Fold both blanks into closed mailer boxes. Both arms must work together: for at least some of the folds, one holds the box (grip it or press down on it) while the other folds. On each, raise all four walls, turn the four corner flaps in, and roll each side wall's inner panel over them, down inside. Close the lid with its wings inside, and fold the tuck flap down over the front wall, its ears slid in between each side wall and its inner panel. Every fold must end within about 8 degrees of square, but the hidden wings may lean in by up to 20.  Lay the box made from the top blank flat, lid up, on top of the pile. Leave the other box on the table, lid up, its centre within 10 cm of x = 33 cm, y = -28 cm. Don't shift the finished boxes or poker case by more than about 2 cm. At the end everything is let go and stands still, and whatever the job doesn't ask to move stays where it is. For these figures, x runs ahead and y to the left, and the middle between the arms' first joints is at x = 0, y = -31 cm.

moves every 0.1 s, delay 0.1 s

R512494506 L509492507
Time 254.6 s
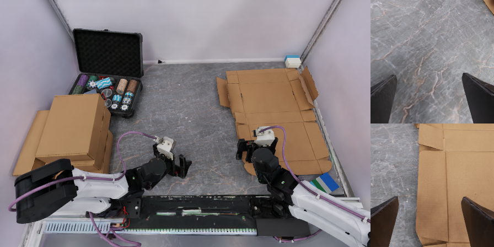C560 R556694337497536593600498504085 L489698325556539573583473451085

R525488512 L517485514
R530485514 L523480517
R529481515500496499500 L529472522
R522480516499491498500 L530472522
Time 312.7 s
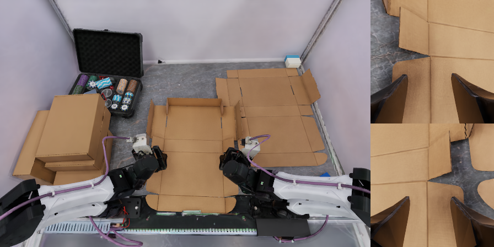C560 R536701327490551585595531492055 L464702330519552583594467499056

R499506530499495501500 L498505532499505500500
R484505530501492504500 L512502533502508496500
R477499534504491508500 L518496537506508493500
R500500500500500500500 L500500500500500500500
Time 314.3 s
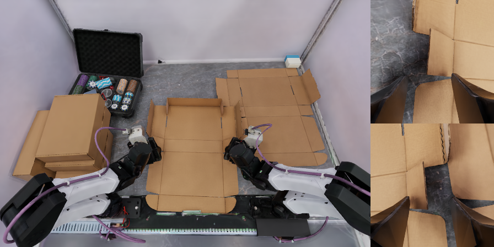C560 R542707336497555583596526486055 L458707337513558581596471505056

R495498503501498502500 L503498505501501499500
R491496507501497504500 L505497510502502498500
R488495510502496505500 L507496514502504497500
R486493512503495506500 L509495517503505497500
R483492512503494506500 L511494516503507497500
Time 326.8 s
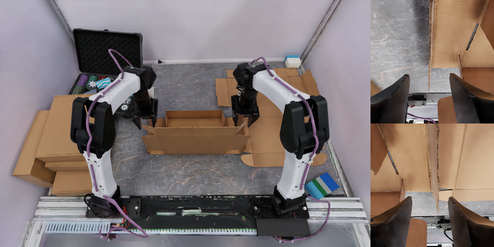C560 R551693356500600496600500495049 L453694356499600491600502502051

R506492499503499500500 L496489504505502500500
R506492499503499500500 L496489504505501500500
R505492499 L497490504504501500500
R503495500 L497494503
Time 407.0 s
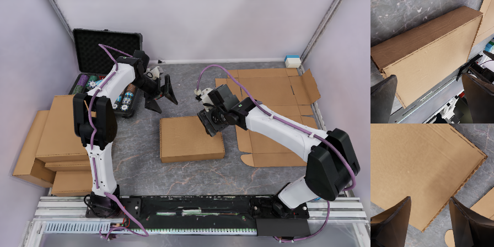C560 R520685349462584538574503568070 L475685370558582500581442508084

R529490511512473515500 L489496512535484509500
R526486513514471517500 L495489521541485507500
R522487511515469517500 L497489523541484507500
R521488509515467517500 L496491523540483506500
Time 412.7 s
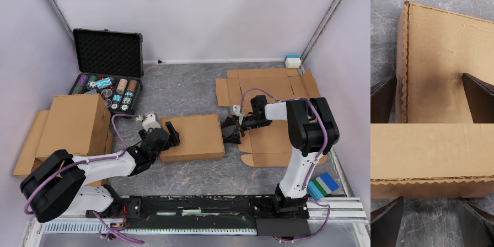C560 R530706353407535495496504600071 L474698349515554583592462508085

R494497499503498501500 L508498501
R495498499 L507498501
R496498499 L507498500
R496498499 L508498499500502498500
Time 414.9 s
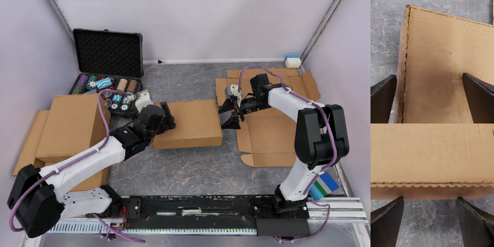C560 R525681358407538495496505600071 L470674355508557582594468513085

R471445517497500502500 L489451504498509496500
R467448517499500502500 L486454503499509495500
R465452517 L485456502499510495500
R461462515499499501500 L484463498499511495500
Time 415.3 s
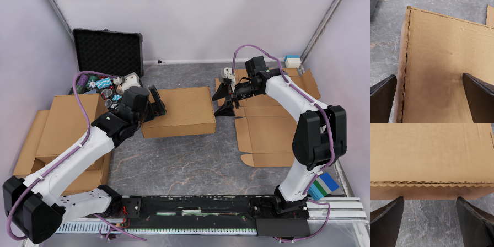C560 R517665363407537495496504600071 L462659360507557582593468515085

R458469515 L483467496499512495500
R455478515 L482473492499513494500
R453483515499500500500 L481475490499513494500
R462489514 L491480490500514494500
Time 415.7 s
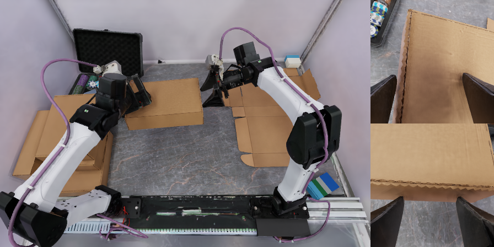C560 R506654365407536493494504600071 L450650362506557582593467517085

R460490514 L491480489501514494500
R458491514503500501500 L489481489502514494500
R462493515504500501500 L494483489502513494500
R457495513505500502500 L490484486503513494500
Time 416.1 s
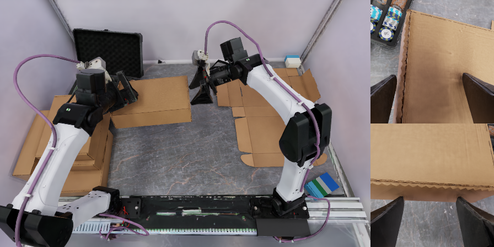C560 R495651366407536491493507600071 L440646362506558581592466517085

R456498509505500502500 L489486483503514494500
R461498510505501502500 L495488483503514493500
R456498507506500502500 L492489480503513494500
R455497504505500502500 L491490478503514494500
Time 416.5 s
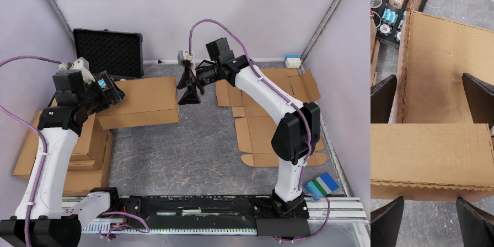C560 R485650364407536489491507599071 L430644360506557582592465518085

R459496505506501502500 L495492479503514494500
R454497502505500502500 L491493476502513494500
R454498500505500502500 L491493475503514495500
R459497503505500503500 L496494477502514494500
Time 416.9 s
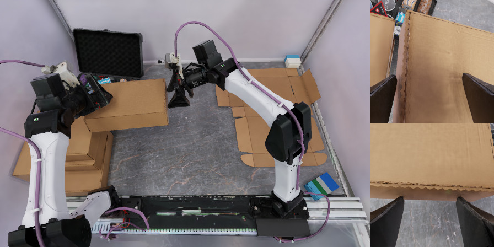C560 R475650362408537488490507599071 L420643357506556583592464517085

R455499500505500502500 L493495476502513495500
R454499499505500502500 L492494475503513496500
R459497501506500503500 L496495477503512495500
R457500498505500503500 L494498476502511495500
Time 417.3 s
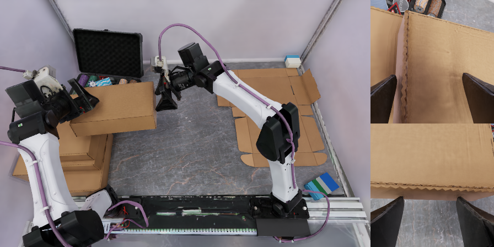C560 R465650358408537486488507599071 L409642352505555584592464518085

R457502497505501503500 L493500476502511495500
R460499500505501504500 L495501479501511494500
R456499497506500504500 L490503478501509494500
R457500498506500503500 L488505479501508494500
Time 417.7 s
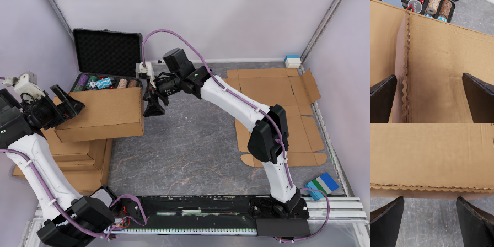C560 R455652353409538484486508599071 L399641347504553585592464518085

R465497503506501504500 L497504482501508493500
R463501500505501503500 L495504482501507494500
R464505499504501502500 L493504482501507495500
R459505499505500503500 L487505480502506494500
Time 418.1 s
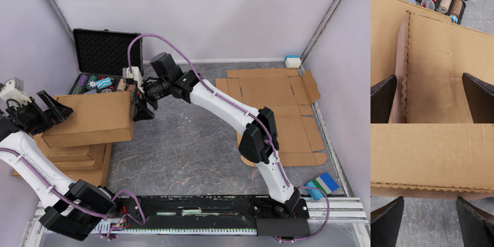C560 R445652350409538483484506599071 L389642343503554584592466519085

R457508496505500503500 L485508480502504493500
R469510498504501502500 L496508486502505493500
R475510503504502502500 L501507489502505494500
R479507507504502503500 L505505492503505493500
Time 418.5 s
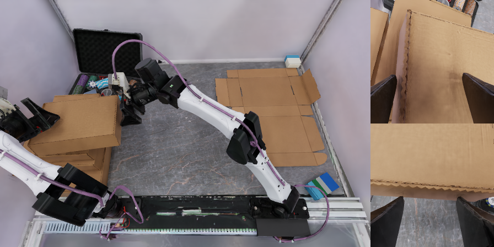C560 R435654346409537480481505598071 L380645338500555584591466522085

R481503510505502504500 L507503492503504493500
R482506509505502504500 L509506493503503492500
R484509509506502504500 L510508494503503493500
R487510510506502504500 L512511495502503493500
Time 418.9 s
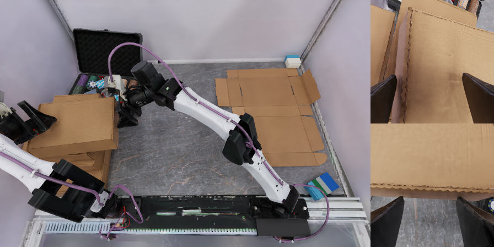C560 R432655345409536480480505598071 L377646337500554584591466522085

R487513511505502504500 L513514496502503492500
R489517511504502503500 L514516496502503492500
R490515510504502502500 L515516495502503491500
R492516509504502501500 L517515494501503491500
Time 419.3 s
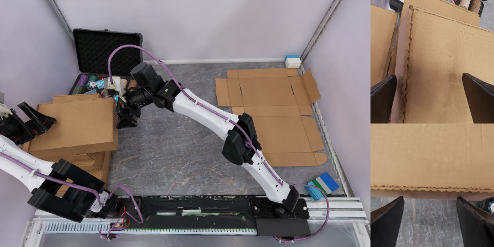C560 R431656345408535480480503598071 L376647337500554584592467522085

R494518508503502500500 L519515494501503490500
R495520507502502499500 L520514494501503489500
R495517507502502499500 L520513494501503489500
R495511507503502500500 L520511493500502490500
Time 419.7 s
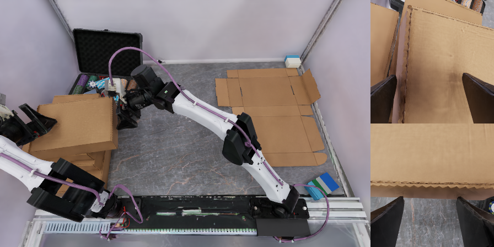C560 R431659346409535480480504598071 L375649337500553585592466521085

R495509507503502501500 L520510493500502490500
R495509507503502501500 L520510493500502490500
R495509507503502501500 L520510493500502490500
R496507507503502500500 L520508494500502490500
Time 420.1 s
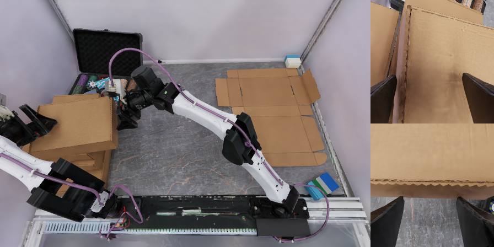C560 R431660346408535480480503598071 L375650337500553585592466522085

R496506506502502500500 L519504496501503491500
R497506505 L519503497500503491500
R497506504 L518503498500503491500
R497506504 L517503498500502491500
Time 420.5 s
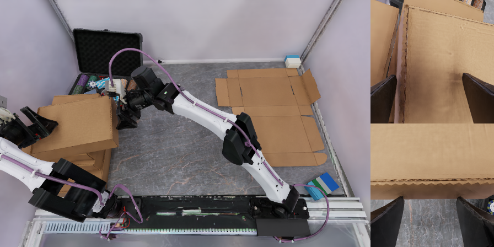C560 R430660346408535481481503598071 L376651336500553585592466521085

R497506504 L517503498500502491500
R498504504 L514502497500501491500
R498501504 L511500497500501491500
R499500504 L507499497500500491500
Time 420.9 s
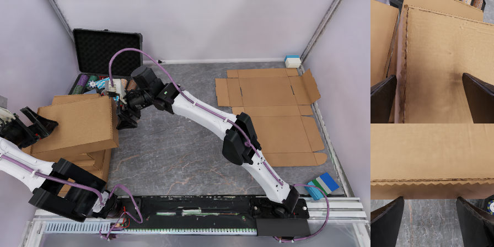C560 R430660346408535482481503598071 L376651336500552585592466521085

R500498504 L504498496499500491500
R501498504 L501499497499497491500
R502498504 L498499498498495492500
R503498504 L496500498498492493500
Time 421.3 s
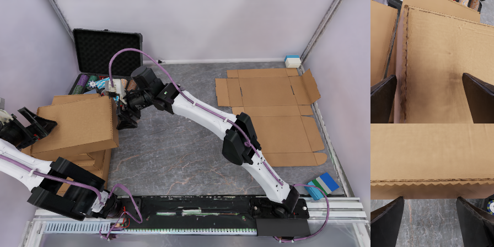C560 R430660346408535481481502598071 L375650336501551586591463520085

R504498504 L493499498498490494500
R504498504 L493500498498491495500
R504498504 L494501498497493496500
R504497504 L493488497497492497500
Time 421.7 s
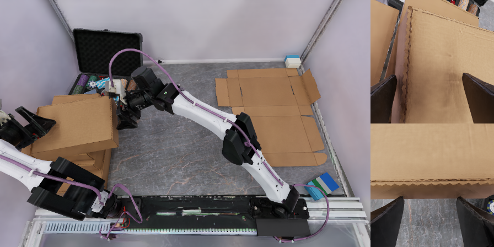C560 R430660347408535481481502598071 L375649336500550587588459523085

R504497504 L493476497497491498500
R504496504 L492474497497491499500
R503495504 L493471497497493500500
R503493504 L492474497496494501500
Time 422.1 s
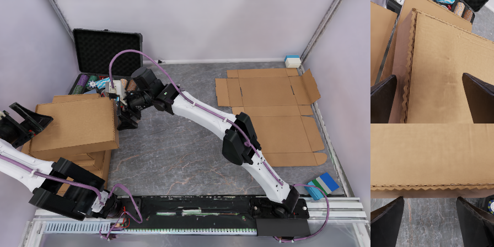C560 R430661347409536481481502598071 L376643336499549587586456526085

R503493504 L492474498496495502500
R503493503 L490482498496495502500
R503493503 L489487499496495503500
R503494503 L488489499496496503500
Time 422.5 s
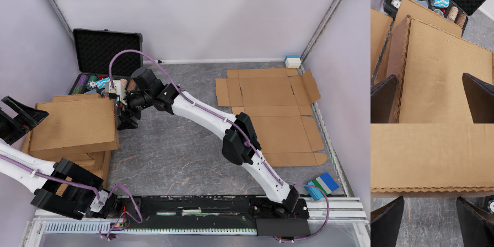C560 R430661347408536482481502598071 L377637336499550587585454527085

R503494503 L488488499496496504500
R502494501 L488487499496496505500
R502494500 L487488500496496505500
R501494500 L486487500497496506500
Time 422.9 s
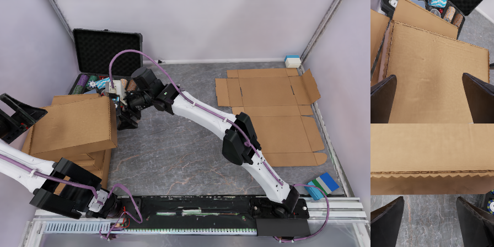C560 R430661347408536482481502598071 L378634336500550587584453527085

R501494500 L484488500497496506500
R501494500 L484491500497495507500
R501494500 L484493500497496507500
R501494500 L484495500497496507500
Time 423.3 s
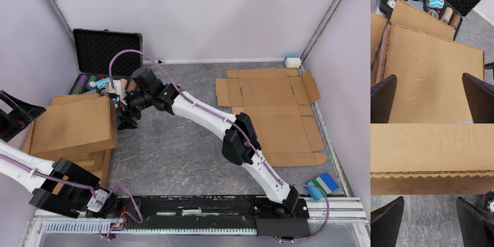C560 R430661347408536482481502598071 L378632336501550586583452527085

R501495500 L483496500497496507500
R502496500 L482496500497496508500
R501498500 L482496500497496508500
L483497500497496507500
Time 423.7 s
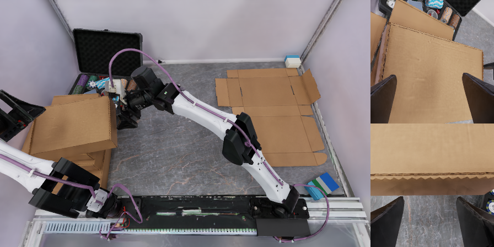C560 R431660347408535482481501598071 L378631336500550586584453527085

L486499499497496506500
R500502501 L489501499498497505500
R500502501 L493501499498498503500
L496500500
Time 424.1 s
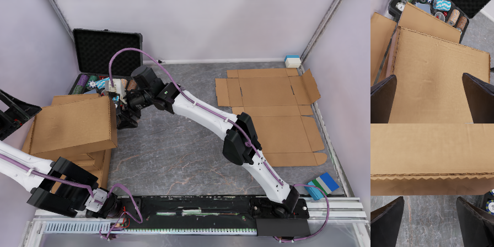C560 R431659347408535482481501598071 L375631336496552585585457531085

hold
hold
hold
hold
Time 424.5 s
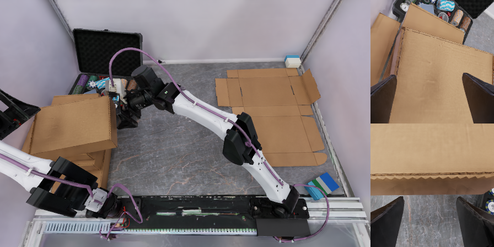C560 R431659347408535482481501598071 L374631336494553584585458532085

hold
R498502500
R497503501500501499500
R493503502500503499500
R490506502500505499500
R487512501498506498500
R484519500497507497500
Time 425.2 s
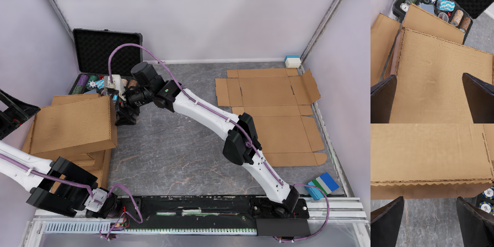C560 R430655349407534486485499599071 L374631336494553584585458532085

R480519497498507497500
R476523494498507497500
R475527492497507496500
R476530493497507495500
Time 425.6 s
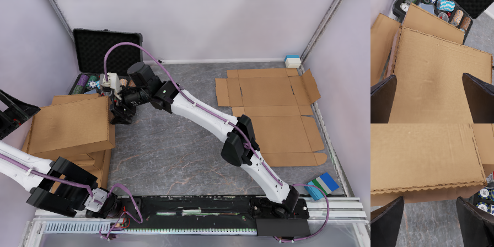C560 R426653348406534493492499600071 L374631336494553584585458532085

R481529495497506496500
R484528495497504495500
R486529495497503495500
R485528495497503496500
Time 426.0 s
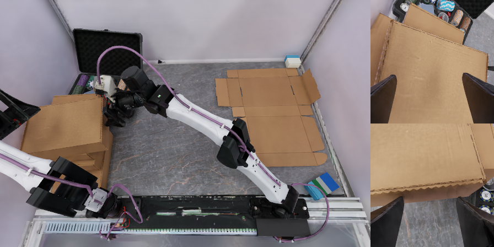C560 R423653348406533497497499600071 L374631336494553584585458532085

R485529492498501496500
R485528490498500497500
R486527491498499497500
R488527492498499497500
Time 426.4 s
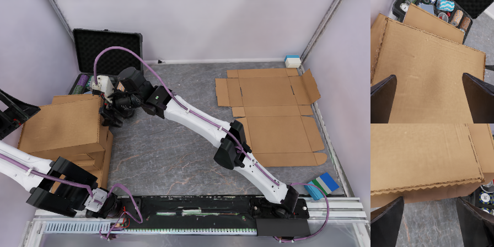C560 R421653347406533498498498600071 L374631336494553585585458532085

R490527494498499497500
R492528495498500496500
R492528495498500496500
R492528495498499496500
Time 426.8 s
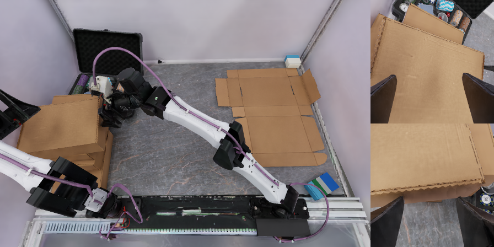C560 R420653347405533498498498600071 L374631336495553585585458532085

R492527495498499496500
R494523496498499497500
R497510498
R500495500
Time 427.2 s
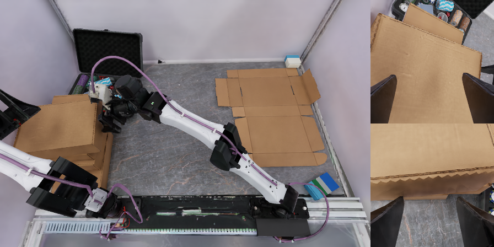C560 R418662345407537497497501600071 L374631336495553585585458532085

R501490502
R501490501
R501490502
R501490501
R501491501
R501491502
R501491501
R501491501
R501491501
R501491501
R501491500
R500491499
R500492499
R501494499
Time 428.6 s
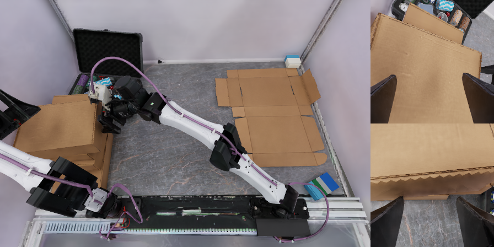C560 R418661345407536497497501600071 L374631336495553585585458532085

R501498500
hold
R500504500
R500508499
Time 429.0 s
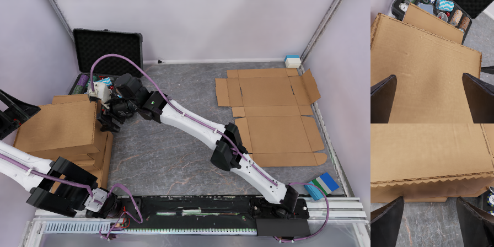C560 R418658345406534497497499600071 L374631336495553585585458532085

R500509499
R500508499
R508509501
R516509502
R530506504
R538490509
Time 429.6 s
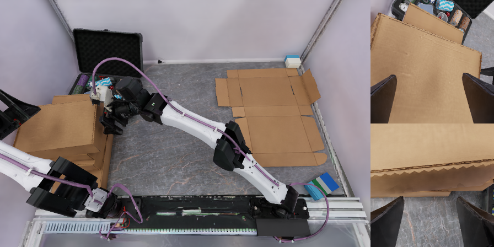C560 R422665343409540496497504600071 L374631336495553585585458532085

R538477513503500506500
R538474517505503506500 L511499504499503502466
R537480517505505504500 L522497509497506503466
R539491515503506500500 L532496512496508505475
